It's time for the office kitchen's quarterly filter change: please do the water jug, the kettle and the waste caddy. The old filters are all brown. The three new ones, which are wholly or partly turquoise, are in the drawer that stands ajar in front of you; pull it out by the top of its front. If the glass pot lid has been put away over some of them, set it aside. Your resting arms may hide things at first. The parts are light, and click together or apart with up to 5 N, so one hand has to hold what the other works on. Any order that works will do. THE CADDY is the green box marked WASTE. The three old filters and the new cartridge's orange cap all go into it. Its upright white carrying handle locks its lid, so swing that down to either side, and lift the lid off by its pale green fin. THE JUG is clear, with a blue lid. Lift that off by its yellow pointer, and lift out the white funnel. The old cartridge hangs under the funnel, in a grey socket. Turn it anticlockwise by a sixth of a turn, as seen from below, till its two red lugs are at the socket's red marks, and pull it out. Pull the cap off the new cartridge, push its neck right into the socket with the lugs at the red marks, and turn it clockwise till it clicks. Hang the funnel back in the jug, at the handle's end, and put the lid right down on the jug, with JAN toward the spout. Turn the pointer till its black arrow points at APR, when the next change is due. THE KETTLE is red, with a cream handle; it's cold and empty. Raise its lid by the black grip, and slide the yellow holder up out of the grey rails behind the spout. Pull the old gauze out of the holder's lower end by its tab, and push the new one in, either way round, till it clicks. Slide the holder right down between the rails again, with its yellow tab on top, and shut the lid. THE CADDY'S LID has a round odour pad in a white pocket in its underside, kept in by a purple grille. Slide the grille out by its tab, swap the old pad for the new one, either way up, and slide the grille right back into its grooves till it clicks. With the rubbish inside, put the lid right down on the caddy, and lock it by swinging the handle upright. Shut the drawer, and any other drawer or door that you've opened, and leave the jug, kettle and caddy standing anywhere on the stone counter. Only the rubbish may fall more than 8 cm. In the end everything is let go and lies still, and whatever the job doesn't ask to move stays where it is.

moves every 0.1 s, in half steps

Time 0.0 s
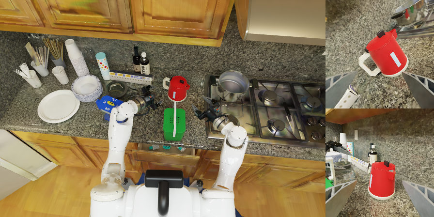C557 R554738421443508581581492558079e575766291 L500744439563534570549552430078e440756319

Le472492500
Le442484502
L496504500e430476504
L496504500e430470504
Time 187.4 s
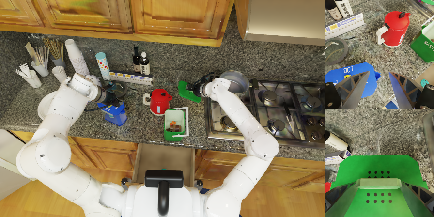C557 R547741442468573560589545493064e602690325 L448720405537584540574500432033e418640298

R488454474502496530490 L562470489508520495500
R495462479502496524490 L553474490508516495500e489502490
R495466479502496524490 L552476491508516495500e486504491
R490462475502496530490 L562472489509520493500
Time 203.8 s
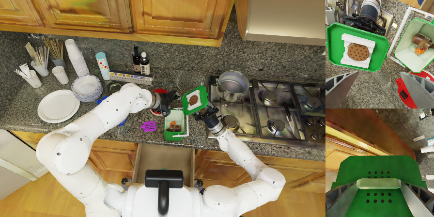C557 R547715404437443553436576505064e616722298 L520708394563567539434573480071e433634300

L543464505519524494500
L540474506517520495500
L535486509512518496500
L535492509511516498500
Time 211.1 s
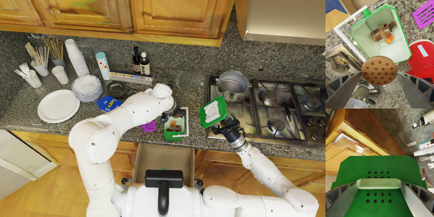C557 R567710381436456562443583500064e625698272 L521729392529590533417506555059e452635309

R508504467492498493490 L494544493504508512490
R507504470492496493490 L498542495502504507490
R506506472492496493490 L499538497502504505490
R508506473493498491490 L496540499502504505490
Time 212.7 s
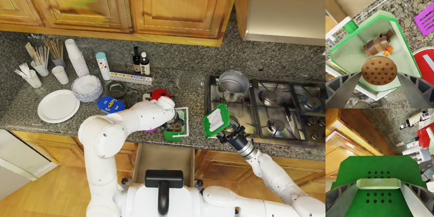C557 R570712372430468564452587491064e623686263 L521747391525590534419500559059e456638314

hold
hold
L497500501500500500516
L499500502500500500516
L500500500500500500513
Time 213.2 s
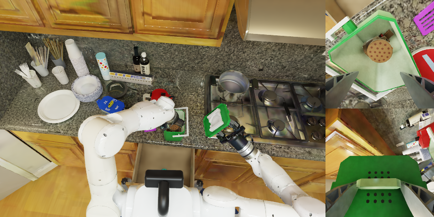C557 R570712372430468564452587491064e623686263 L521747391525591534419500559072e456638314

hold
hold
hold
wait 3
L500470500
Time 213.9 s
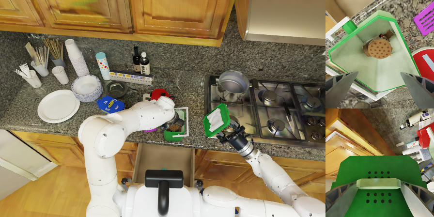C557 R570712372430468564452587491064e623686263 L520746391525591534419500559073e456638313

L500440500
L491426484493490495500
L477434459484482492500
L469474452484482492500
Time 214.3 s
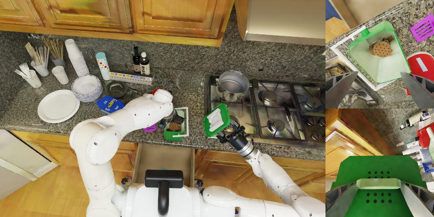C557 R570712372430468564452587491064e623686263 L517735385525593528415507552073e452634307

L463510450488482493500
L459532442485484494500
L473518462491490497500
L476526466490490498500
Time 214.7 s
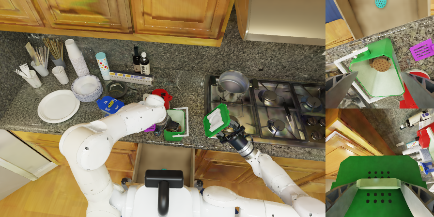C557 R570712372430468564452587491064e623686263 L511740376526594523411514543073e448633303

L475540459488486498500
L467550452485482499500
L478532466490488498500
L484538473490488498500
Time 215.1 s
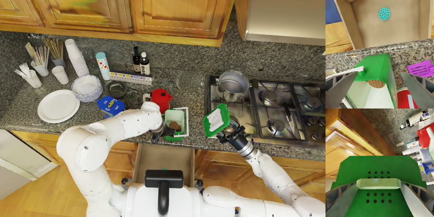C557 R570712372430468564452587491064e623686263 L506747368526595518407519532073e447632302

L484554473487482500500
L477568464482482502500
L484548473487488501500
L490550479489486502500
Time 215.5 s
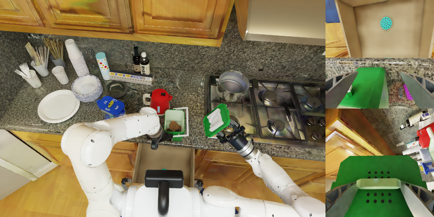C557 R570712372430468564452587491064e623686263 L504758364524596512404522519073e449634306

L494562483488482504500
L490576475483482505500
L492554482489488502500
L495552483489486502500
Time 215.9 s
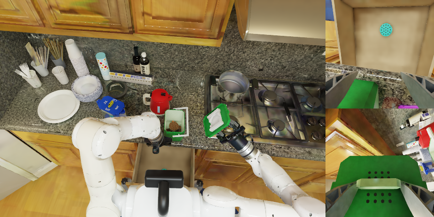C557 R570712372430468564452587491064e623686263 L502769360521597506402521506073e454638313

L499562480488482504500
L496574475485482507500
L496554482488488504500
L501552481490488505500
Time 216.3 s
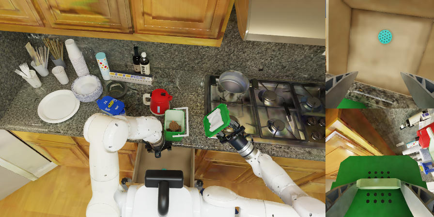C557 R570712372430468564452587491064e623686263 L502781357518598501402518493073e459643320

L504562478487482506500
L503572469485482507500
L501550479490488505500
L505550476490488505500
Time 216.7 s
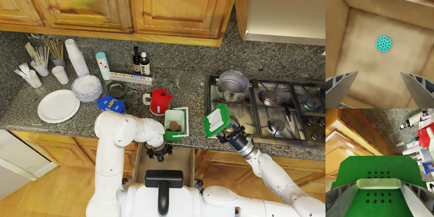C557 R570712372430468564452587491064e623686263 L503792352515599495403514480073e464650327

L507560475489484507500
L507570464486484510500
L505550474491490507500
L506550477492490505500
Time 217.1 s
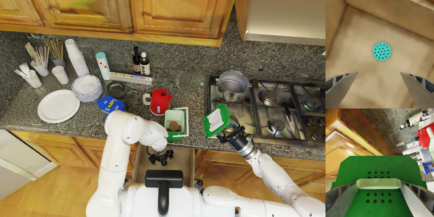C557 R570712372430468564452587491064e623686263 L504803348511599489405507470073e469658333

L506556479492486505500e500554536
L505558476490488505500e495558537
L512548474490490503500
L509528486495494502500
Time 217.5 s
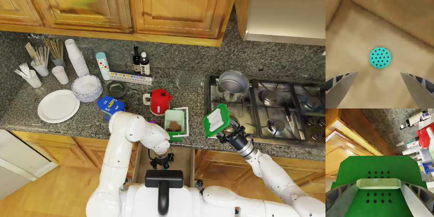C557 R570712372430468564452587491064e623686263 L505813344508598485408502462073e469667339

L506522489
L504524495e487526517
L501524492497498501500e485530518
L505520491
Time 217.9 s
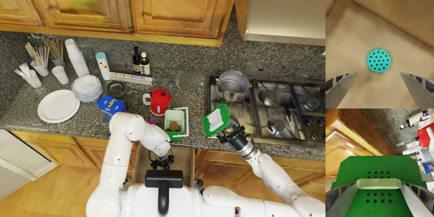C557 R570712372430468564452587491064e623686263 L505818343508598484408501461073e468672341

L506516496
L504516495
L501516496499498502500
L501516496e490520509
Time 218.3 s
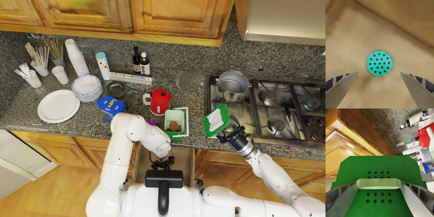C557 R570712372430468564452587491064e623686263 L505821342507598483408500460073e468675342

L503512497e486518510
L506504496
L504500500
hold
